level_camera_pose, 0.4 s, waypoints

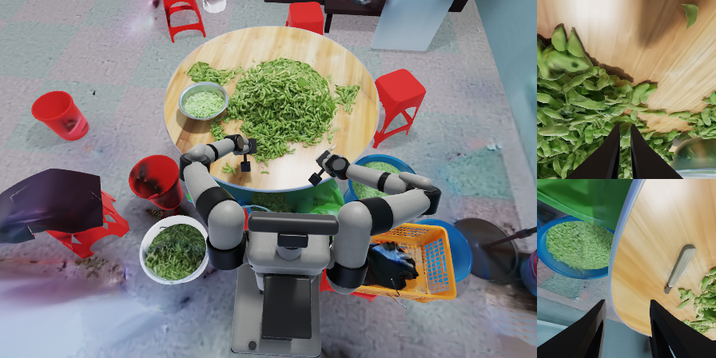R 271 1103 640, 25 91 33, -69 -8 72, 34. L -101 1141 765, -1 87 49, -100 1 -4, 8. Camera 1219, 0 88 47, 100 0 0
R568776410525591533431492572034 L475785441499587549400501496008

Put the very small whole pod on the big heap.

R568776410525591533431492572036 L491783448495581558402507482005
